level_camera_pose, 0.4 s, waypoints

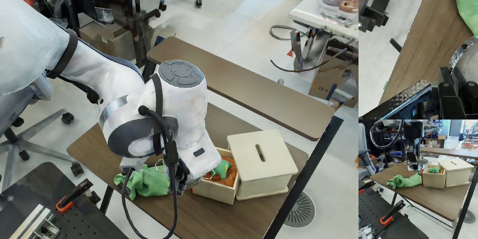R 3 650 360, -1 100 0, 20 0 98, 7. Camera 805, 0 76 65, 100 0 0
R501663340499600500520500598007

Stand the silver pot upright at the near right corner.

R523662320500600500517500599000
